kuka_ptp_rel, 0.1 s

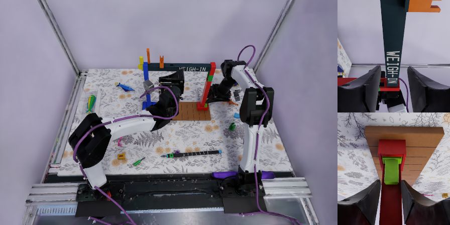R joints 2 130 114 -74 -14 94, 443 -212 90, 0 25 -97, -100 2 0, 32. L joints -53 99 69 30 -51 -91, 396 -37 317, 100 -3 1, -1 2 100, 41. Camera -199 42 899, 57 -4 -82, -3 -100 2

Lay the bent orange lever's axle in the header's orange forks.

R: PTP_REL {A1 -0.28, A2 0.11, A3 2.14, A4 -1.99, A5 -0.01, A6 -0.23}
R: GRIP(32.5)
L: GRIP(41.0)
